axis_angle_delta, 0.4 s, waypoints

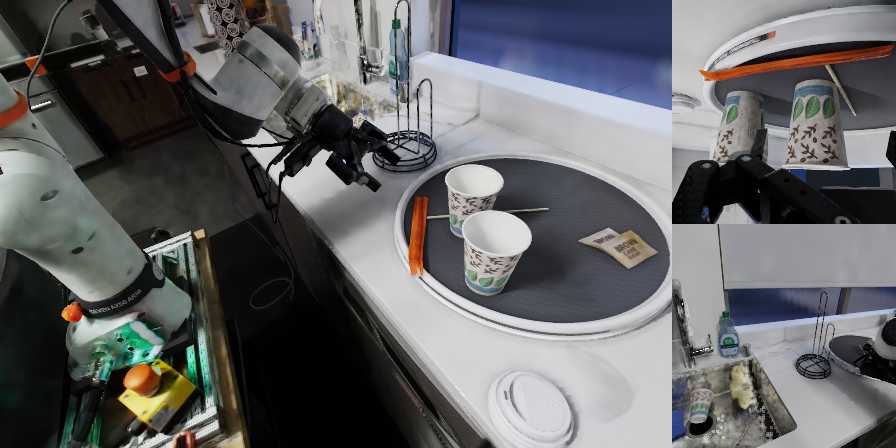R 505 -45 312, 47 -66 -59, 80 60 -3, 84. Camera 264 -495 676, 19 71 -67, 90 -40 -16

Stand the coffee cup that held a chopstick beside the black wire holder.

position: 2.9 -1.8 -1.3; rotation: 0.16 -0.91 0.37 1.9; gripper: 8.4
